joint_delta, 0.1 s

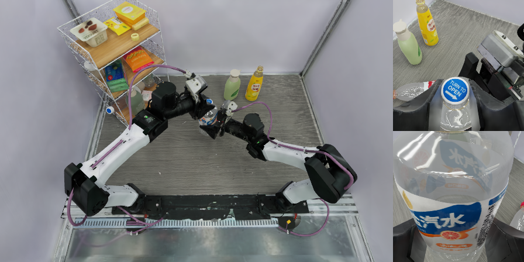R joints 38 81 35 45 -23 -1, 292 9 219, 49 87 -1, 87 -49 0, 58. L joints -38 74 68 -5 23 5, 292 2 341, 48 -86 -17, -87 -49 -1, 29. Camera -180 43 959, 50 1 -87, 0 -100 -1

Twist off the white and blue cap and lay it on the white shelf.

R579471468504781512460 L420479474528244443471
